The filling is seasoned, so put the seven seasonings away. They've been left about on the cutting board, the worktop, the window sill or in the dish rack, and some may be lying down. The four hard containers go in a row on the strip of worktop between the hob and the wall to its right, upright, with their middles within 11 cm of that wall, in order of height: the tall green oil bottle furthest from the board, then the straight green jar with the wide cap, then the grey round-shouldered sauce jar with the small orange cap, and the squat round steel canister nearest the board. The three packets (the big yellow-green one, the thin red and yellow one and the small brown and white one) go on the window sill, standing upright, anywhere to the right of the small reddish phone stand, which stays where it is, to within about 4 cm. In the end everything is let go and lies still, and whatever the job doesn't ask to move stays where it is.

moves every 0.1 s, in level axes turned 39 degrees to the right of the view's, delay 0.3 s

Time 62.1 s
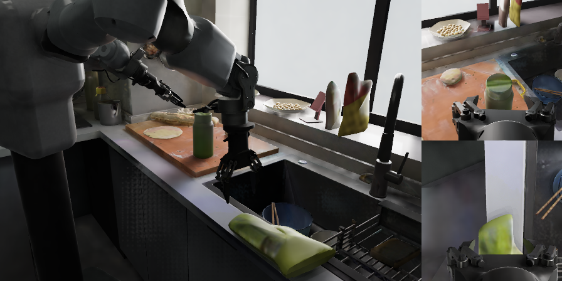C562 R631671277508600502528496596087e637552201 L534640344554559560576496435085e404602285

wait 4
R501505500498500500493 L503503503
R502511499497500499493 L506506507500500500505
R504521498495499498504 L512514514e510487513
R505529496493498498507 L516520520e515484517
R505530496493499499506 L516524525
R504528497495499499500 L516525526
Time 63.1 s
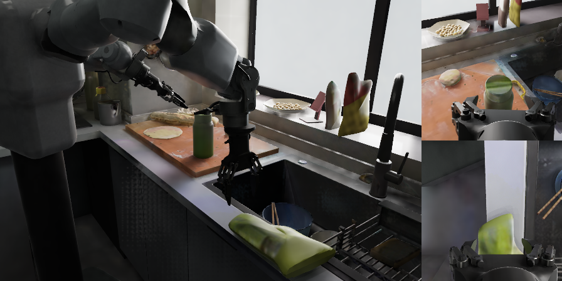C562 R632673277509600499528498596082e638553204 L536642346555559560576496435087e406602286

R503522498 L514522522e519491513
R501518497 L511519517e515487512
R501514497 L506512513
R501512496 L505509510
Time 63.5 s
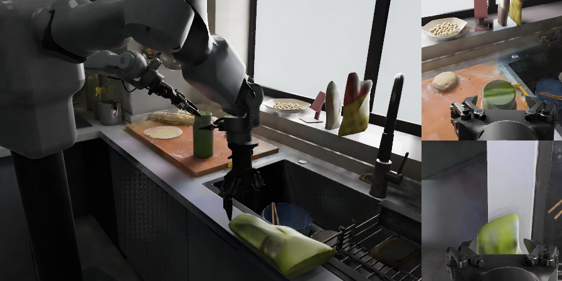C562 R634683276511599492527504596088e640556212 L544650354555559560576496435089e413599291

R502511497 L503505505
R502511496 L500502502e502488505
R501512494 Le500485506
R501511495
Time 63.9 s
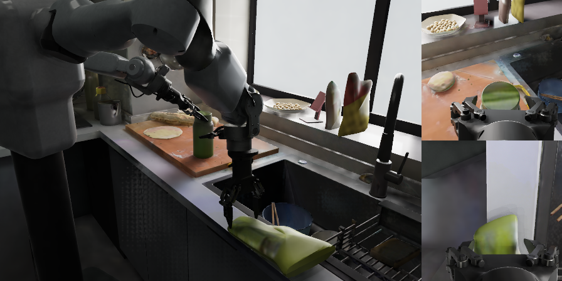C562 R634688276511599493526504596089e641557215 L547655359554559560576496435089e418596295

R500506498499500500460 L501501499500500500460
R500503499499500500460 L501501499500500500460
R500502499499500500460 L500500500500500500460
R500502499500500500460 L500500500500500500460
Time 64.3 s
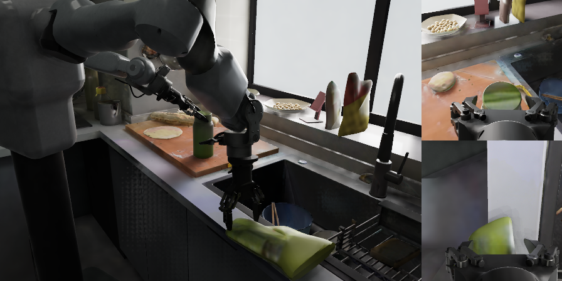C562 R635691274511599492527505596087e641558216 L547655359554559560576496435084e418593296

R500502499500500500460 L500500500500500500460
R500501499500500500460 L500500500500500500460
hold
hold
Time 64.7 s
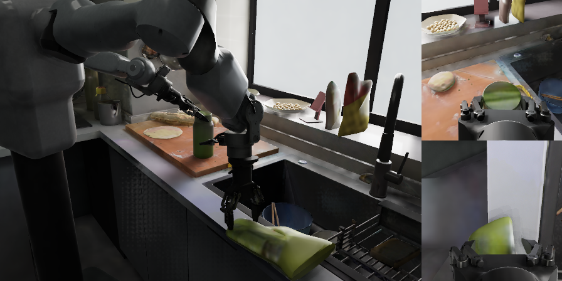C562 R635692274511599492527505596081e641558217 L547655359554559560576496435065e418593296

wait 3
R500500499500500500514 L500495500
L500489500
R500497500494500502507 L492479500500498500490
R500493500489500503500 L485468501501496499490
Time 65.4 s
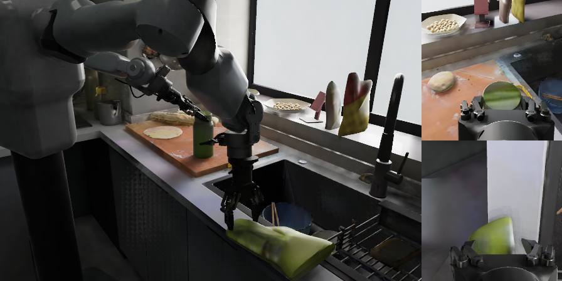C562 R635692274511599492527505596081e641558217 L547655359554559560576496435065e418592296

R502492507489500503500 L465469502502492499490e473483493
R500493507489500504500 L449475499502489499490e464485487
R499495504493500502500 L438481498501487500490
R498497501497499501500 L439481496501487499490
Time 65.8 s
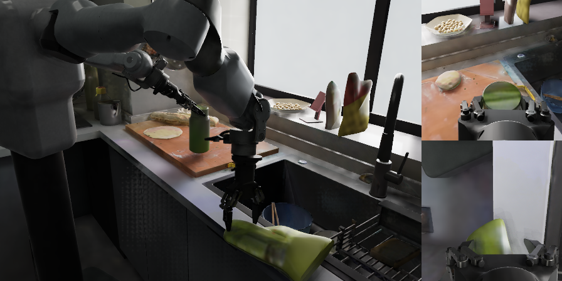C562 R635690272508598481527517595089e641560220 L541649359551560562579496439065e414590295

R497499493 L441479497502487499490
R498499491 L439479497501486499490
R499496492 L440479497501486499490
R500493495 L439479498502486499490e467499468
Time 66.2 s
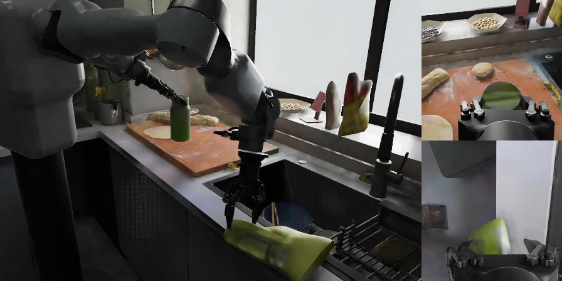C562 R634687272505596472526526593089e642563225 L516643359537560570589497455065e398586287

R501484501 L438480498502486499490e468500465
R503475506 L438482497501487499490
R504469504504500499500 L438481498501487499490
R504466499506499498500 L438481500502486500490
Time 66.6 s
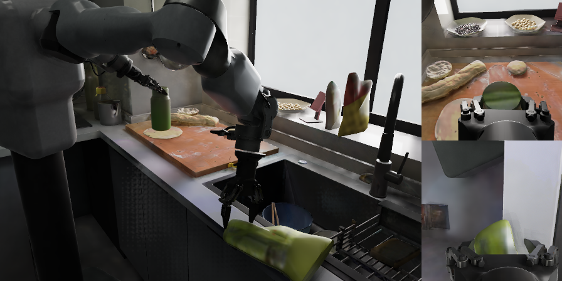C562 R634686269505596471525527593089e642562222 L489637358522560577597497475065e385584275

R506474489511497498500 L438480504502485500490
R508484486515495497500e485462450 L438481505502486500490e482497468
R510490475516496496500e479458445 L437479509502486500490e485498469
R512493470516496496500 L436482509501485500490
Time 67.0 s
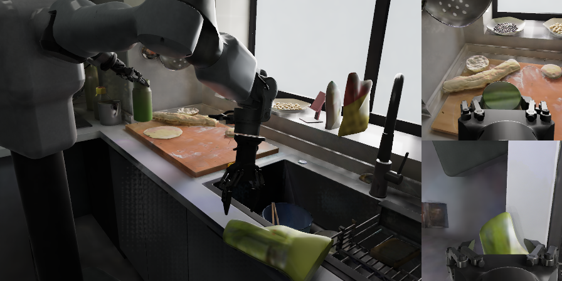C562 R635675269506597477524521595089e640557214 L463632357507561579600496494065e374581261

R511495468516496496500 L435482512502485500490
R510496471517497496500 L434481514502485500490
R507498474517498496500 L434481517502484500490
R506500476517499496500 L435481519502484500490
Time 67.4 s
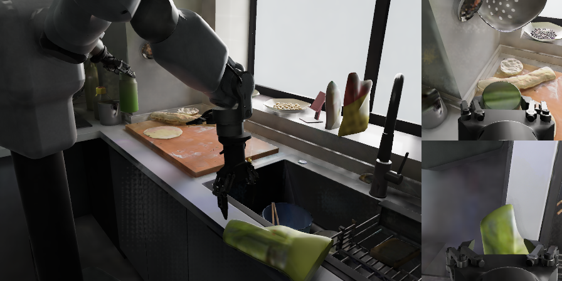C562 R638673264512599503515495599089e632544193 L437627360491561579599497514065e368579250

R503502480518500496500 L434481520501484500490
R502504482518501496500 L433481521501484501490
R500506484518502497500 L433480522502484501490
R499507486518502497500 L434481521502485500490
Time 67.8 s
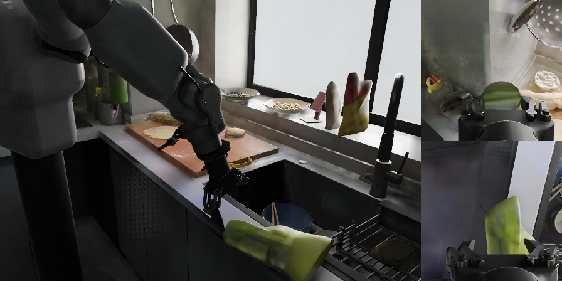C562 R641674257517594530508468595089e618536174 L411622366475560576594496534065e366576245

R499508488518503497500 L436483521501486500490
R499509490518503497500 L436484521501487500490e504503510
R498511492519503497494 L439486520501489500490e504503510
R498512493519504497494 L439489519502490500490
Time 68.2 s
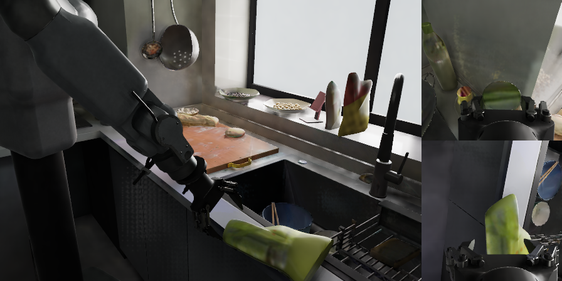C562 R641676255522581554506444582089e607539161 L385617374459560569585497553065e366575246

R497513494519504497494 L441492519501491500490
R497512496519504497500 L443491519501493501490
R497513496519505497500 L444492519502494501490
R497513498519504497500 L443494518501495500490
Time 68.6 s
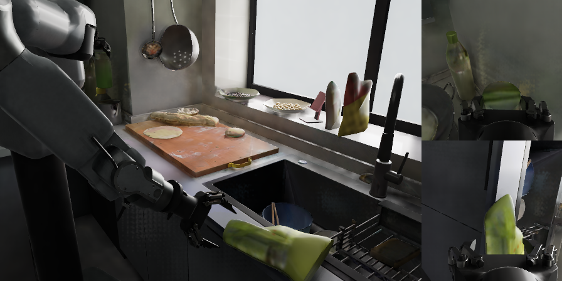C562 R640679254527562574504423563084e600551152 L361614382450560562577497564065e367576250

R496514498519504497500 L444496517500495500490
R497514498519504497500 L444495517501495500490
R496514498518504498495 L450500515501495500490
R497513499516504498495e494546508 L454505512501495500490
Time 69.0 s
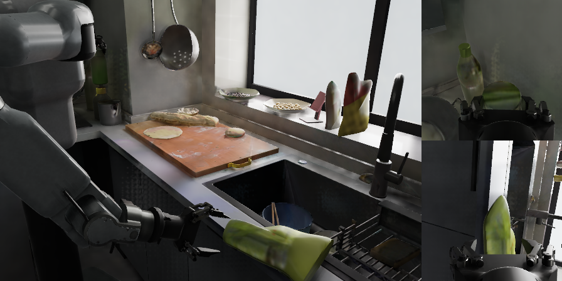C562 R639682255533538587501408539082e592570146 L341613390447560560573497568065e370575255

R498511500513503498500e500537510 L468517508500497501490
R497511501511501498500 L478526504e504499507
R499507502508501498500 L489535502e502503503
R499506501505502499500 L494537501
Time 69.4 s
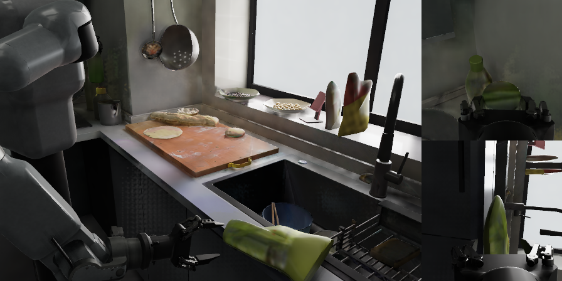C562 R638685255539514591499401515078e586589147 L323615396444560558570496572065e373574262

R499503501e508505505 L496538500
R500502500e512498505 L497538500
R499502502 L497535499
L498534500
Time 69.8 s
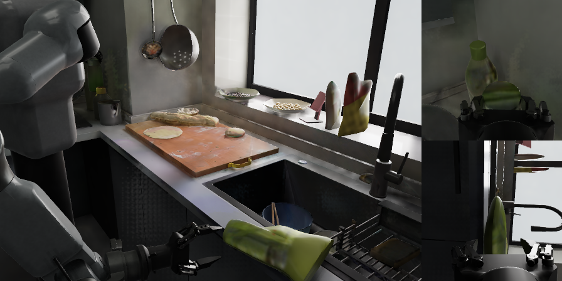C562 R638687256541503591497400505077e585598149 L319630397443559557569496572065e375576264

L497534500
L497534499
Re509497503 L497524499
Re510496503 L497515499
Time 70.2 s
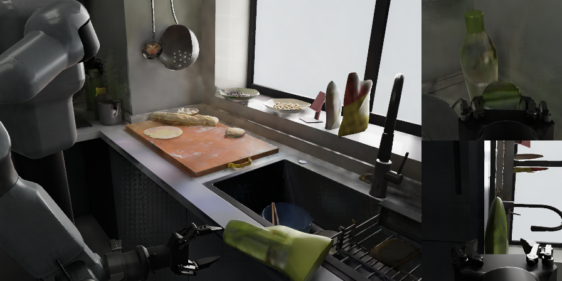C562 R637688256540503591497400505077e588598150 L319645398443560557569496572065e376581266

L497504500
L497500500
L497497501
L497497501
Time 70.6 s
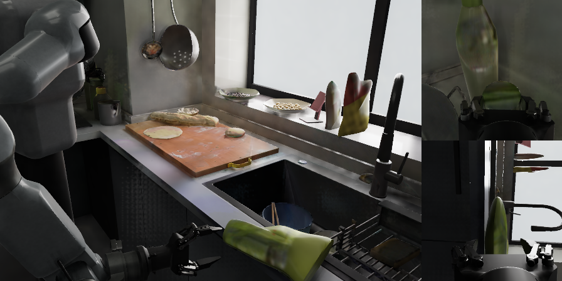C562 R637688256540503591497400505077e590597151 L319655397443560557569497572065e378585267

L498497501
L498496501
L499497501
L499498501
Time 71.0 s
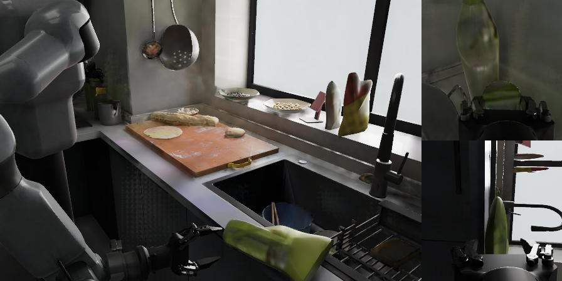C562 R637688256540503591497400505077e590597151 L319655397443560556569497573065e378585267

L499498500
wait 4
R502501502501498500500 L500504500
R504502504503497500500 L500508500
R508505508506495500500 L501514500
R510507512508494500500 L501517499
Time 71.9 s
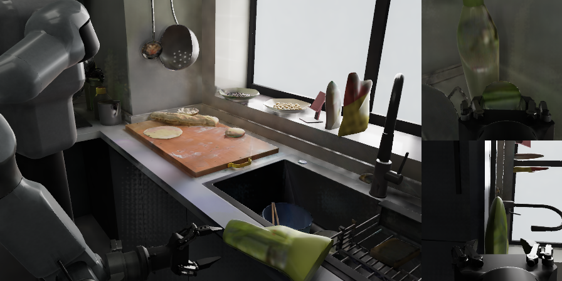C562 R638688256540503592497400505077e591598152 L318654397443559557569497573065e378585267

R512507515506495499500 L501515499
R511505518505496499500 L500512499
R509501522503498500500 L500507499
R509500525 L501504499
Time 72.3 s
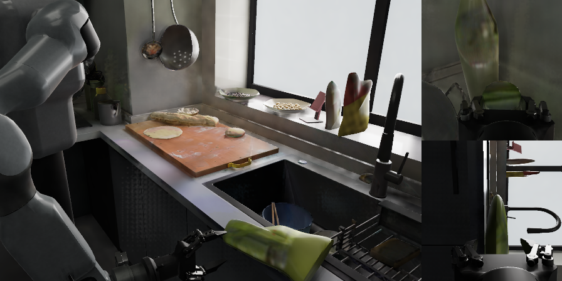C562 R641689259534496594497400496077e594603156 L318658398443559557569496573065e379586268

R507497521e499508505 L501503499
R505496517e498507503 L501503499
R504497512 L500503499
R503499510 L500503499
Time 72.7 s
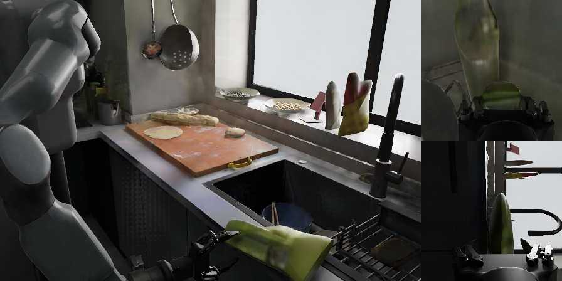C562 R644691266532493595497400494077e596608160 L318660397443559557569497573065e380587269

R502498507501500500460 L500503499500500500517
R501498504501500500460 L500502499500500500517
R501498502500500500460 L501502499500500499514
R501498502500500500460 L501503499
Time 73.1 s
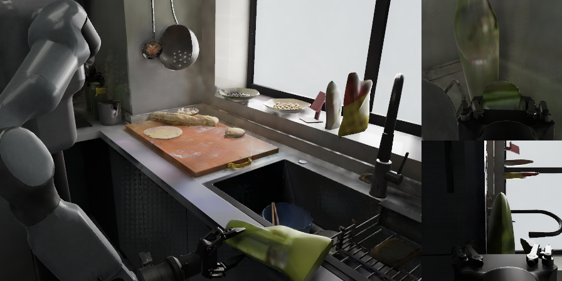C562 R646690270532493595497400493072e596610161 L318660398443559557569496573065e380587269

R500498502501500500460 L501502499
R500498501501500499462 L501502499
R500498501500500500462
R500499501500500500463
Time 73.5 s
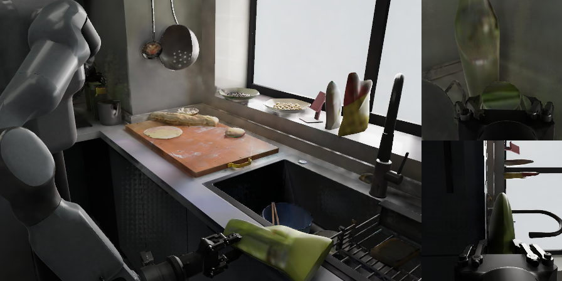C562 R646690270532493595497400494039e596610161 L318660398443559557569496573080e380587268

hold
hold
hold
hold
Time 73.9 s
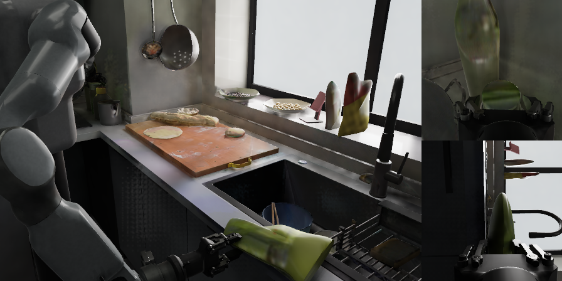C562 R646690271532493595497400493038e596610161 L318660397443559557569496573080e380587268

R499497501500500502490 L502496498
R499494501500500504490 L504492496
R497486502501501510490 L509484493
R496480503501502514490 L513477492
R493473505501502518490 L519468489
R492467506501502521490 L523465487
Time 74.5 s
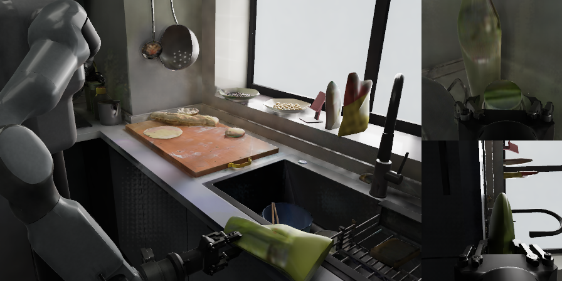C562 R645688271533494594502400493038e596607160 L319659395443559556568496573080e378586266

R493465507502503522490 L532467484501503500500
R493466508502503522490 L539471481501504500500
R495468508502503522490 L547475477501504500500
R496469508503503522490 L553478475501505501500
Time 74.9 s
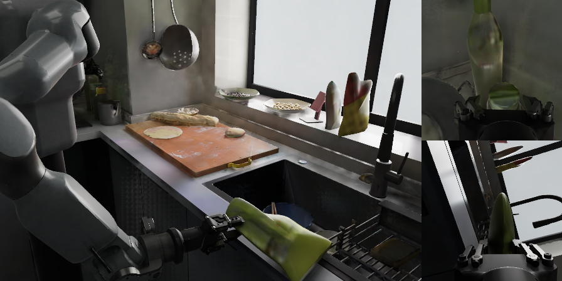C562 R643678274537503593528405491038e597595154 L325647389442559556568496574080e371582256

R498472509503503521490 L556480474501506501506e491501473
R499474509503503521490 L555482473500506500506e493502475
R501476508504503521490 L553481473501505500506
R501478508504503521490 L553481473501505500500
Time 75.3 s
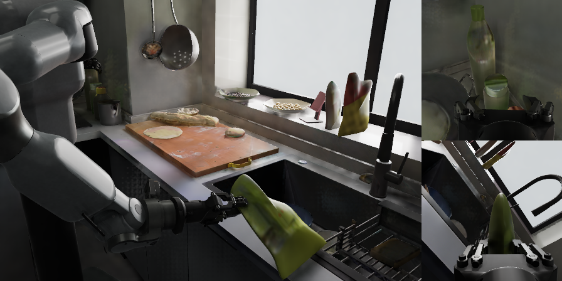C562 R642666277541512590557419485038e599580151 L342638378444558559571497571081e366579245

R502481507504503521490 L547485476500505500500
R502483506504503521490 L539486480501504500500
R504486504505503521490 L526490487
R505487503505504521490 L517493492501502500500
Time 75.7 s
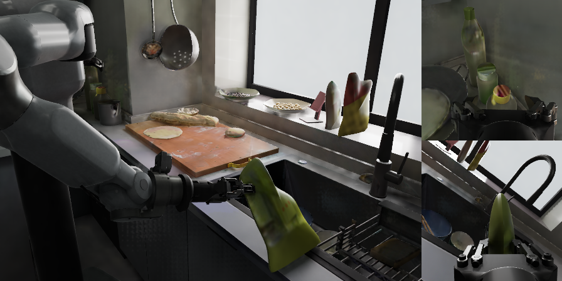C562 R645656280543520588577442475038e601567151 L362631367447558562575497567087e364578236

R507489502506504520490e496487499 L507496497
R505491501506503520490e492494496 L502497499
R507493498506504517490
R509495496505504514490
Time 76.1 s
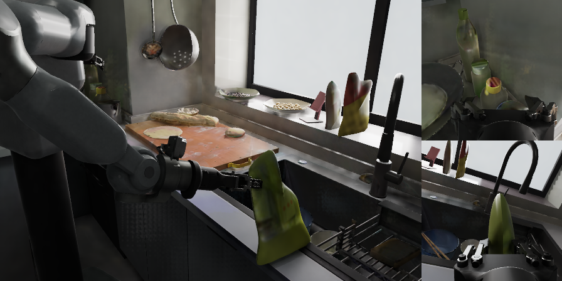C562 R648650281542527587589471466037e603558153 L371627361449558564577496564087e363577234

R506497497504503510490
R504497498502502505490e493505495
R502497499e493506495
R501497500
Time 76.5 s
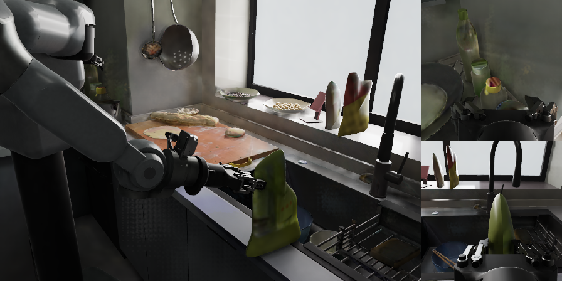C562 R650647281539530587592496460037e601556152 L372627361450558564577496564087e363577234

R499498500
R499498500
R499498501
R499498501
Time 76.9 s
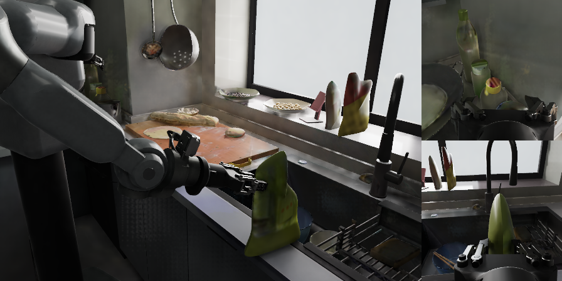C562 R651647280540531586591499459037e599557151 L372627361449557564577496564087e363577234

R499498501
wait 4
R500494502
R500489503
R499479508
R499473512
R500471528
R501475541500501500490
R499478555e528517516
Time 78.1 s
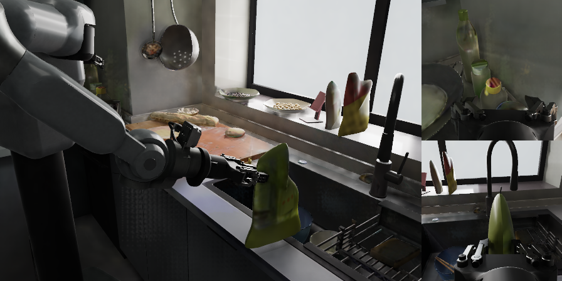C562 R651641283540530587591500458037e599555151 L372627361449557564577496564087e363577234

R497478563502499500490e535524522
R498476566
R497477567502500500490
R497478567
